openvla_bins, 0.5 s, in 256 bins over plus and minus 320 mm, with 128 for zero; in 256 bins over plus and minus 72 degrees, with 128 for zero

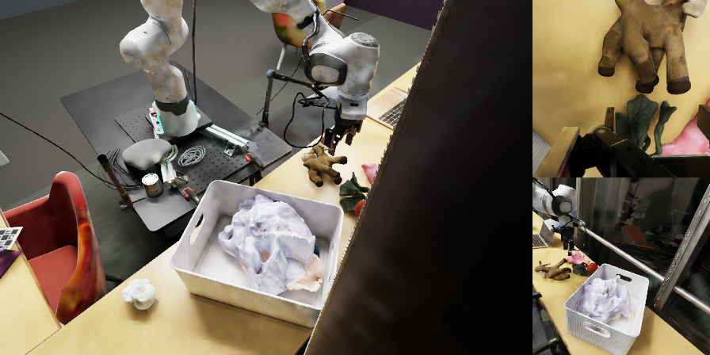R 236 -94 971, 1 69 73, 78 -45 42, 76. Camera 827, 0 -67 -74

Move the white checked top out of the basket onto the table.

88 148 92 128 162 165 217
